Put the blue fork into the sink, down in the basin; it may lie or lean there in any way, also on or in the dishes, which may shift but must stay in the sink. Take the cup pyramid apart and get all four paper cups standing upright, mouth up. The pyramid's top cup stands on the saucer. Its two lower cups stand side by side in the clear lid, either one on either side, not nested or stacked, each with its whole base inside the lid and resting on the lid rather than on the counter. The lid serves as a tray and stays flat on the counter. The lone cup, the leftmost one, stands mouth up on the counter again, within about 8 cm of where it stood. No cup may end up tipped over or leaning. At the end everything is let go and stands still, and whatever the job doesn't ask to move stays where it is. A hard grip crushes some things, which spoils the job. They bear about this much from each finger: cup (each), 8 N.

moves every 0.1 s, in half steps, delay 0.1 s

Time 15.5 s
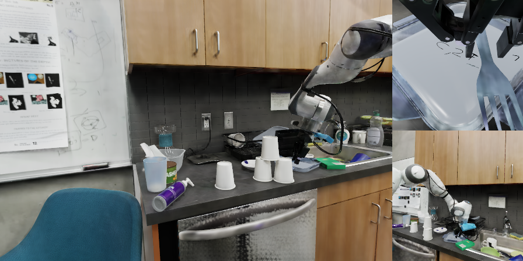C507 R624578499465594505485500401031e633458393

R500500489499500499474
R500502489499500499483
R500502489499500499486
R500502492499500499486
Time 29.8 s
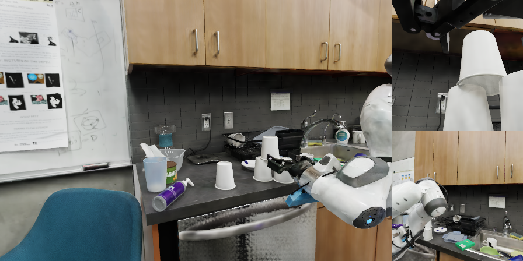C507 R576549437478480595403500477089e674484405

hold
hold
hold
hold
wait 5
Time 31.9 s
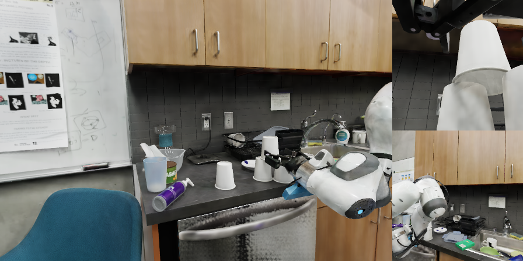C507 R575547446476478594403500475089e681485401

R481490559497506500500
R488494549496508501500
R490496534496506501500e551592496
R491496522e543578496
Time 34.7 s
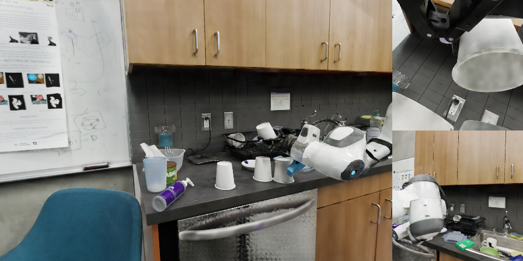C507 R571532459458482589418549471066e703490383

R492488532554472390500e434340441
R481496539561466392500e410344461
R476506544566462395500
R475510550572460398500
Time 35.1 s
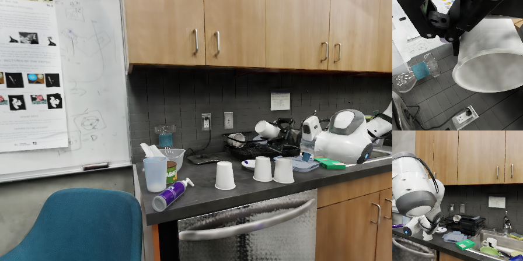C507 R571530463438488578459589481066e700473373

R475520556576462400500
R471526557580462404500
R466540561584464406500
R466554567587464409500
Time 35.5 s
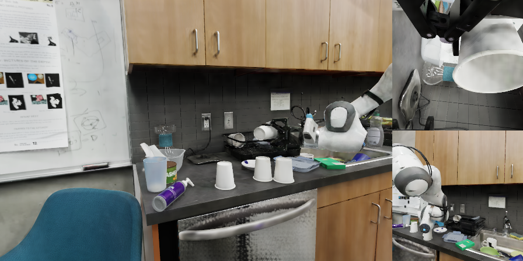C507 R571532469421496561507599516066e688461373

R469562570591466410500
R472564570593466415500
R476562568591472419500
R479562566588476424500
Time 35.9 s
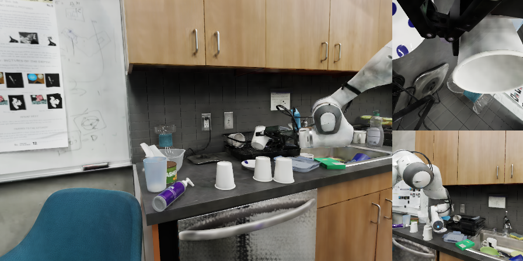C507 R568541477413508549537575555066e676456379

R482566560582480430500
R484572556579482432500
R486572543563486447500e446518547
R487570533548488461500e457524545
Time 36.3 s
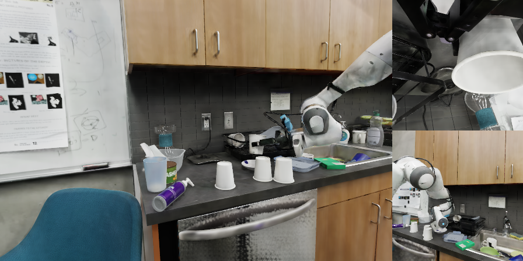C507 R566551487414522546550520584066e666457387

R489558521526494478500
R491548514512498489500
R493534510
R493526507
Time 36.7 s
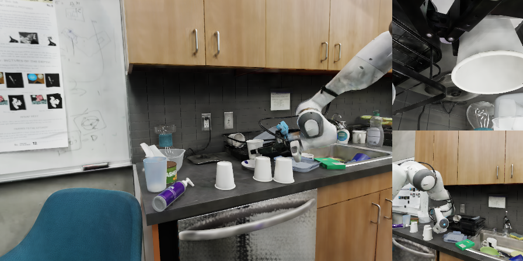C507 R566558489415527546547499588066e662459391

R491520505
R490518504496502504500
R490518504496502504500
R490518501496502504500
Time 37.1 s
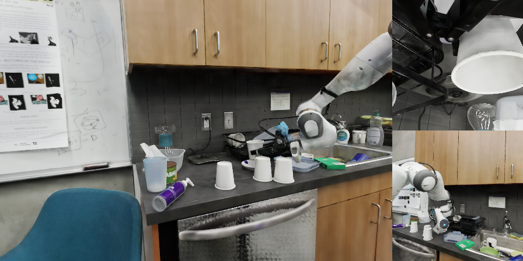C507 R566559490415527546547497588066e662460392

R490516501496502504500
R493510501
R497504503
hold
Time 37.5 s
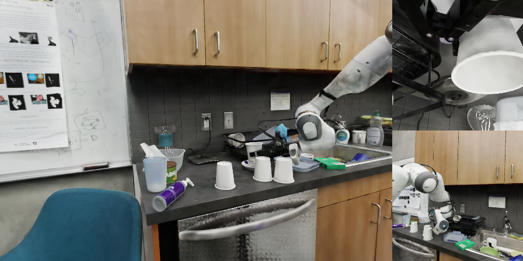C507 R565561490415527546548500588066e662461393

R501496501
R501496499
R500496497
R500496497
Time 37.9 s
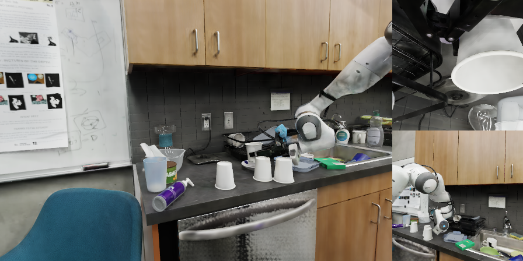C507 R565561490415526546548500588066e662462394

R500496497
R500496497
R500496497
R500496497
R504508496
R507518496499500499500
R509530495497500497500
R507538493
R505538493
R499534493
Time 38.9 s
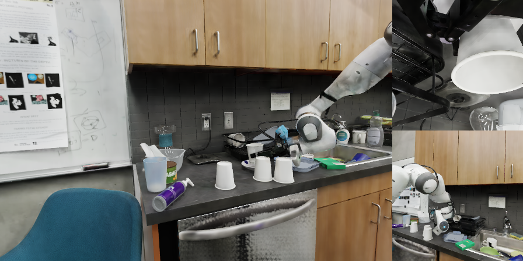C507 R566563491416527547549500587066e662462394

R497526494
R497518497
R500514497
R503514497
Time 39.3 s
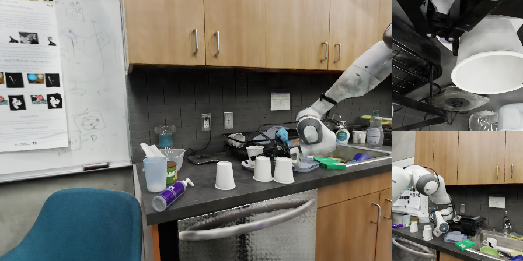C507 R566566490416528547548500587066e662463395

R503514497
R504514496
R503514494
R500512494
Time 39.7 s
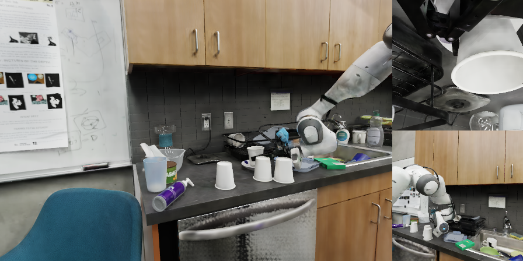C507 R567566490416528547549500587066e663464395

R500510494
R500510494
R500510494
R500510494
R497508494
R499506496
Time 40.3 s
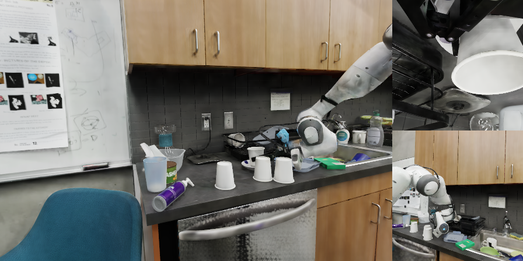C507 R567567490416528547549500587066e663464396

R499504496
hold
hold
hold
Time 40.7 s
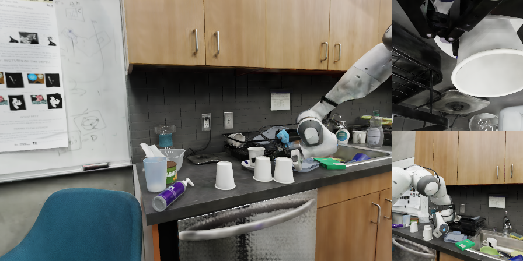C507 R567568489416528547549501587066e663465396

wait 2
R500498500501500499523
R500498500500500497523
R500498500499500499520
R500498500499500499511
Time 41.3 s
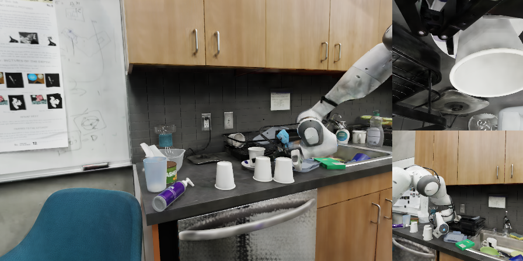C507 R567568489416528546548500588082e663464396

hold
hold
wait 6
R509496498
R513496493
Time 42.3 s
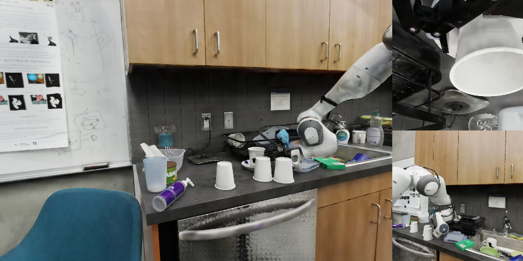C507 R567568489416528546548500588089e663464396

R530488483
R549482471
R571468462491502508500
R583454454485504516500
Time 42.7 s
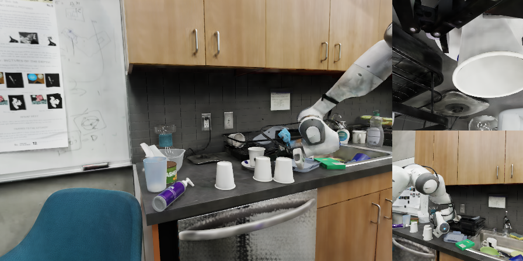C507 R570567488416530546548500588089e663462393

R587434453460508539500
R588424454438512557500
R585418457416512572500
R582416459405512580500e534470436
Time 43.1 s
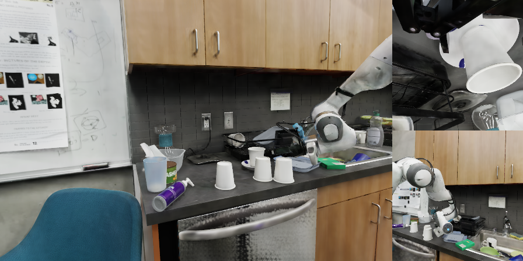C507 R583560484414525544550527582089e668456385

R574424451399514585500e529472440
R567432440395516586500
R560448420395518586500
R555458406395520586500
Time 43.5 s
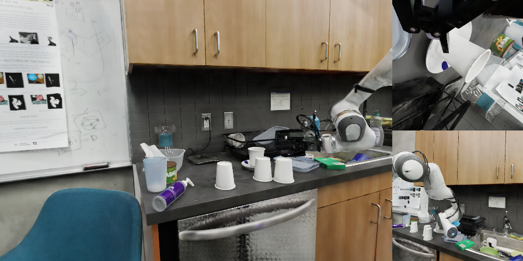C507 R594551479410511543533581549089e673453377

R549466397396520588500
R547470397397522589500
R538484402399524588500
R529494408399524588500e500482459
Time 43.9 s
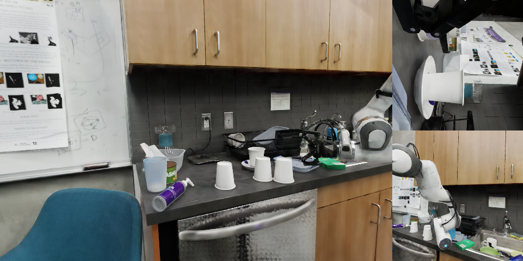C507 R601550464412499548496600494089e675450370

R515510413397522586500e514496474
R506522418396520588500
R493538428402516582500
R483548437408516583500
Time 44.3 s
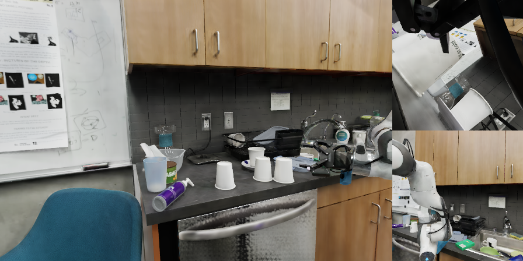C507 R602555448418495557457571444089e678450366

R471554451416516577500
R462564462422514572500e616612543
R461554479441512557500
R466540493457512545500
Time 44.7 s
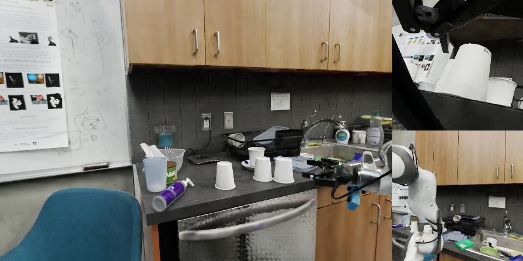C507 R599565437422496562439521424089e687457368

R478520509478510529500
R489506518491508517500e545552510
R496498525500508508500e531534504
R500494527503506503500
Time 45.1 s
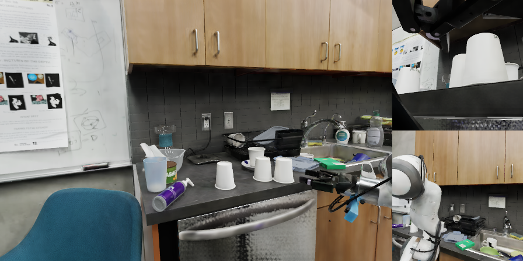C507 R596570434424495564436500423089e695466372

R502492528504508502500
R502492526504506502500
R499490523504506502500
R498490515504504502500
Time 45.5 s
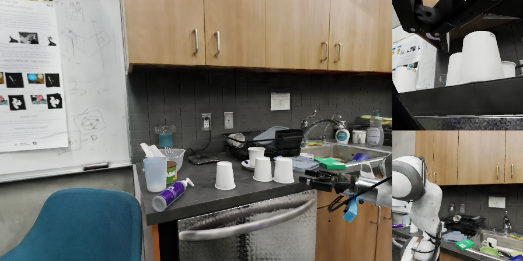C507 R596570436425495565435499424089e696467372

R497492508
R499496501
hold
hold
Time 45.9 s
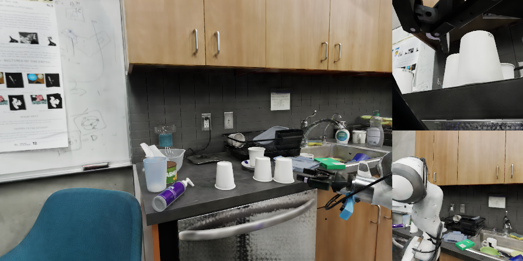C507 R595569437425493566434499425089e696468372

R503500497
hold
hold
R499500496
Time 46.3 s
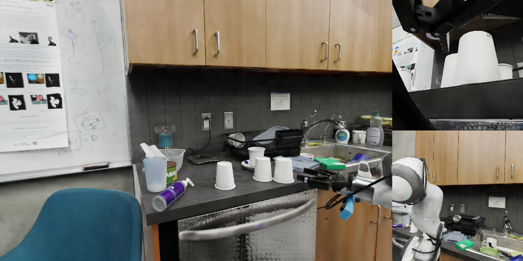C507 R596569438426493567433500426089e697469372

R499500496
R499500496
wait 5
R494498505
R488498511
R471496524e511524515
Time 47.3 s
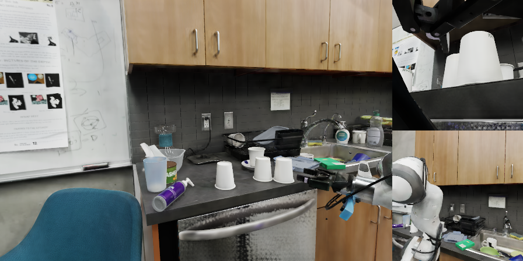C507 R595569437426493567433500426089e697469372

R455498536e513536526
R443496547
R438496557
R440500556
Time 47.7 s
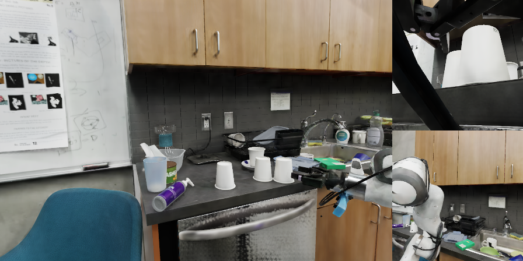C507 R591568441426494567433500426089e697470374

R443504553e515564546
R453506543e521564535
R465506535
R479508527
